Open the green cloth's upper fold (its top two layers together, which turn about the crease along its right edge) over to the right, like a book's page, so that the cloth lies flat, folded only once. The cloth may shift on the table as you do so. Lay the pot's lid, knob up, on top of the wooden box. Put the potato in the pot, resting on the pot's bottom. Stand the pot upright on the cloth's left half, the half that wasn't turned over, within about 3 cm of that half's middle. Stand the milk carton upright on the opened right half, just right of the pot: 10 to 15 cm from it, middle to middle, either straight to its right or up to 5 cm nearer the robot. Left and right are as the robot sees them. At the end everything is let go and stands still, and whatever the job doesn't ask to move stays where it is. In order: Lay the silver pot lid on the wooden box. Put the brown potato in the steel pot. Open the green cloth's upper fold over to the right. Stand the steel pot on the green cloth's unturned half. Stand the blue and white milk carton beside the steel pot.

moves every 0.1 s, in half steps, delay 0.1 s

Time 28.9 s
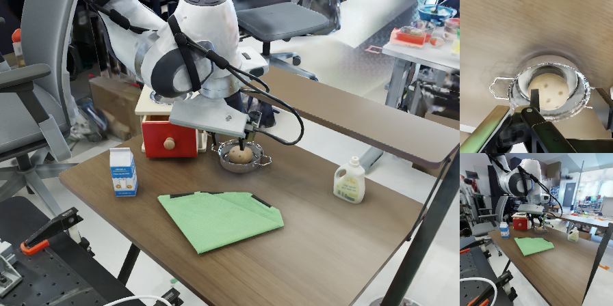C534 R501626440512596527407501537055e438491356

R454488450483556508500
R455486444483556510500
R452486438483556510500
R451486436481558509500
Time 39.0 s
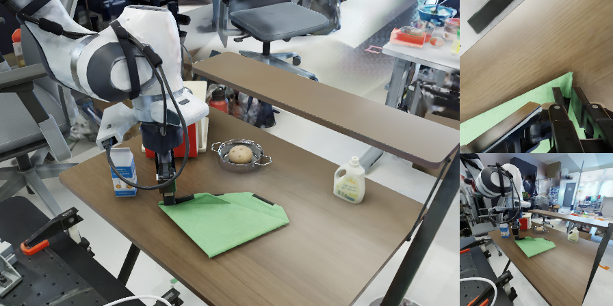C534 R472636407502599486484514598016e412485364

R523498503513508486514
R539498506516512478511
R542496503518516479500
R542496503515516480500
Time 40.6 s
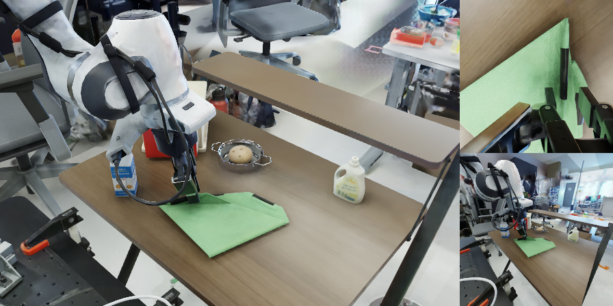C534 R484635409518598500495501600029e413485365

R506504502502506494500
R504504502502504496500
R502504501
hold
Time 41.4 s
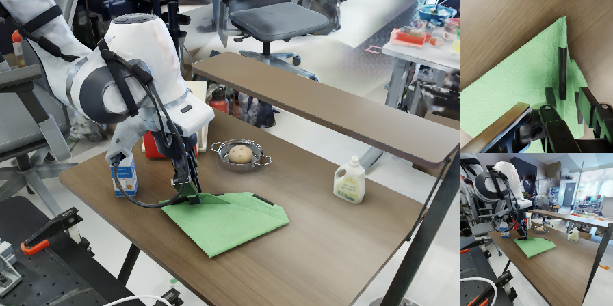C534 R485635409521598500497500600029e413486366

hold
hold
hold
hold
R498500499500500500470
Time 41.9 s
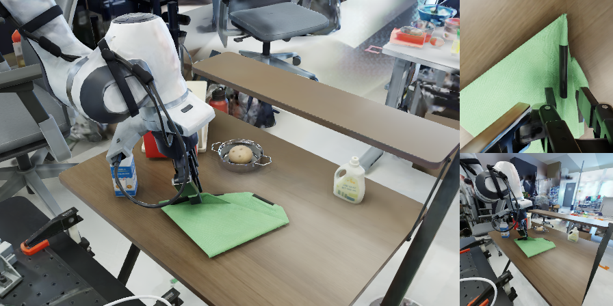C534 R485635409521598500497500600029e412486366

R500498500500500500470
R500500500500500500473
R500500500500500500483
R498500499500500500492
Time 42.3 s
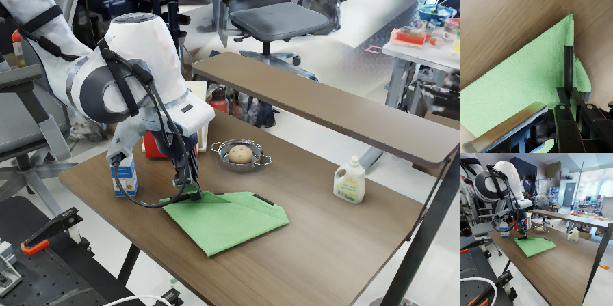C534 R485635409521598500497500600008e412486366

R498500499500500500492
R501464492498494514492
R504428485494488530492
R509402473492478540492
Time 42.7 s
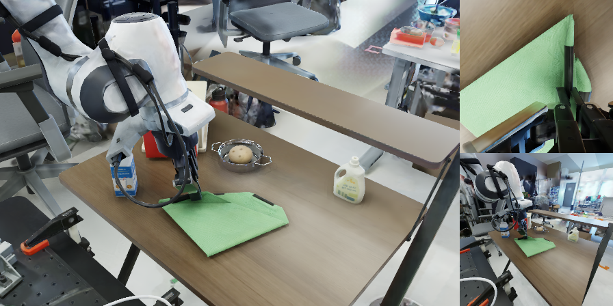C534 R485635409519598500497501600008e413485364

R517382466492468544492
R523382456495460543492
R525392447493456541492
R531406444502456540492
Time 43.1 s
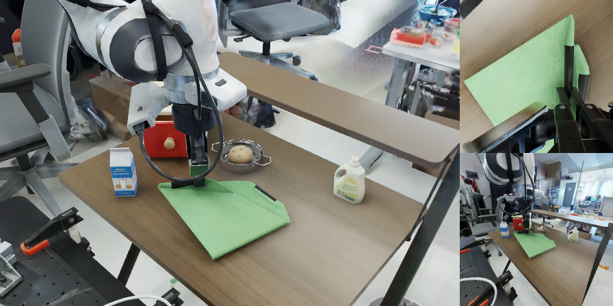C534 R487621403499600496483504599008e418478354

R537418444509458541492
R541434446522468540492
R542444453533480540492
R540454458540488539492
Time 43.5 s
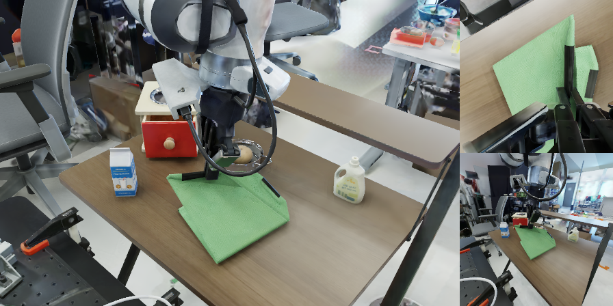C534 R493611394481598499467495594008e425474345

R538462462542492540492
R539468465544492539492
R543474466545494537492
R549486467545494537492
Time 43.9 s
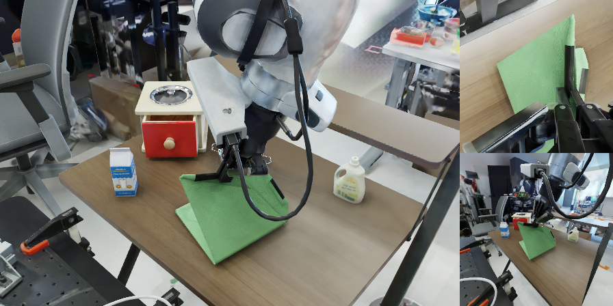C534 R498606386462591518468469590008e433475339

R551496467545494537492
R552504470542494535492
R550508476539494532492
R545510482532494527492
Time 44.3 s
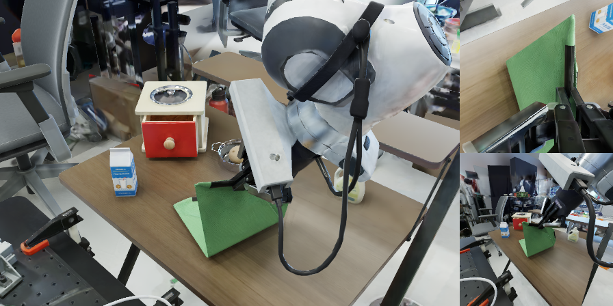C534 R504604378447577536476446581008e444481335

R533508494523494518492
R529506497520494515492
R524506499519496512492
R522504499519496512492
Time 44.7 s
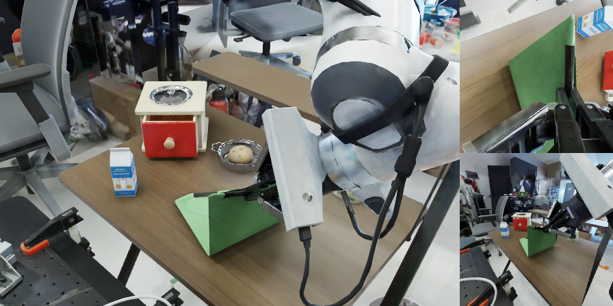C534 R507605375440567543481435574007e453488333

R523506492516496513492
R524504491516498513492
R524506491516498513492
R521506492515498511492
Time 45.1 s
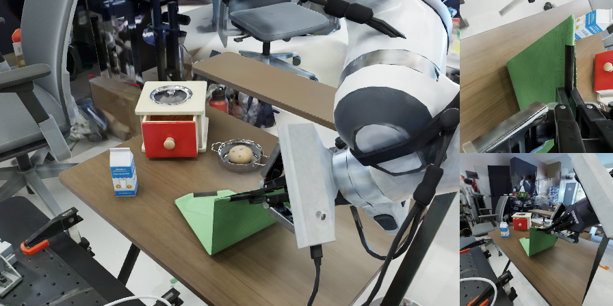C534 R509606374437561547484430570007e457492331

R518504494512496507492
R513500499508496506492
R512498503507496503492
R509498504506498502492
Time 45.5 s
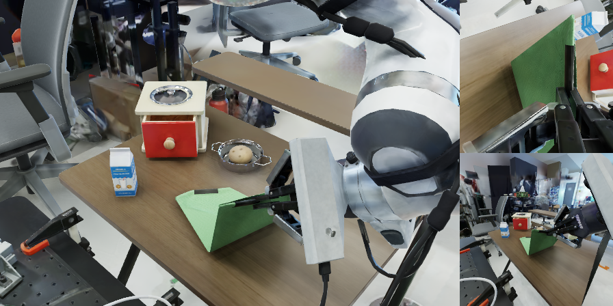C534 R511607373435557549486427567007e460496330

R507498503
R508496501
R508496501
R507496499
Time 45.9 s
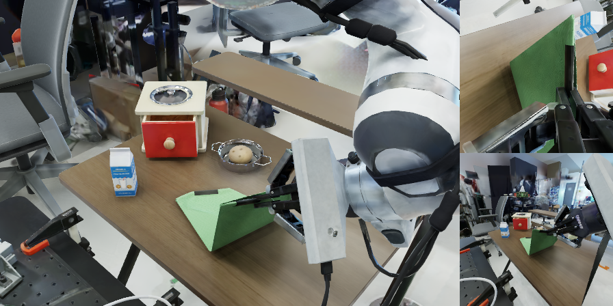C534 R511607373434556550486426566007e461497330

R504496500
R501498498
R499498502
hold
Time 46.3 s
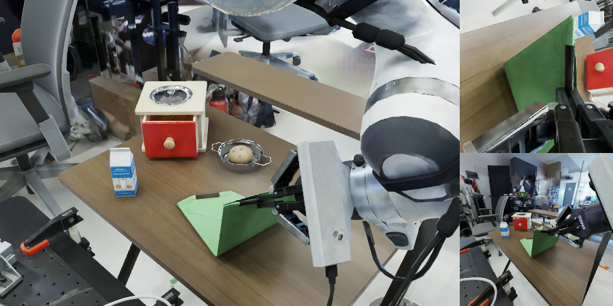C534 R512607373434555550487425565007e462498329

hold
hold
hold
hold
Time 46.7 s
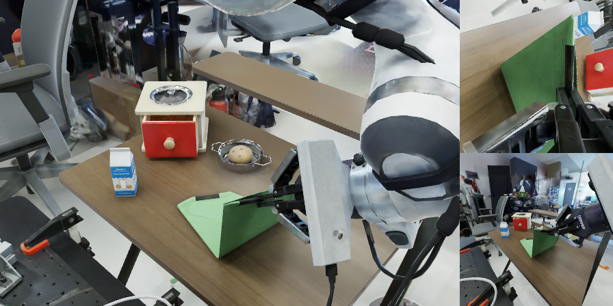C534 R512607373434555550487425565007e462498329

R513512480503492488520
R527526462508484477520
R537544448512478468520
R542560442512474462511
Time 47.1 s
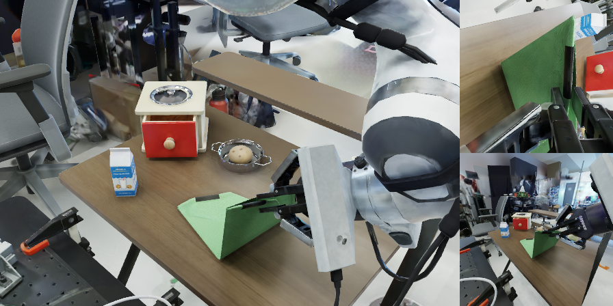C534 R513608372434557550480423561021e462498329

R541574444512472462500
R536584450509472463500
R533584458505476467500
R528578466503480473500
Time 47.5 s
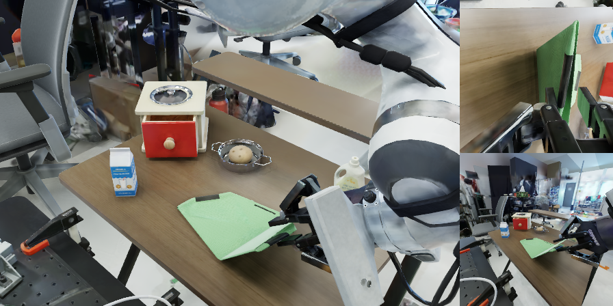C534 R518616365439564547460424552028e464501327

R523568471501482478500
R518548477500488485500
R517540481499490487500
R517536486497492486500
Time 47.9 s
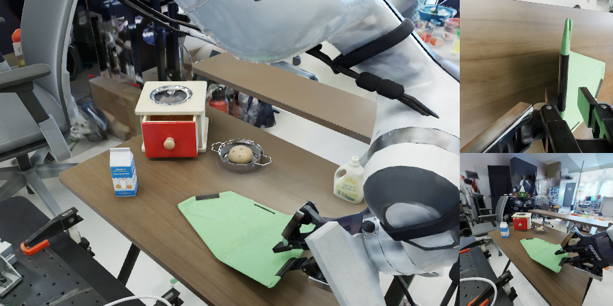C534 R520625361442568545451427547028e466504328

R515534485497492486500
R514532487497492488500
R510530487498492490500
R510530487498492490500
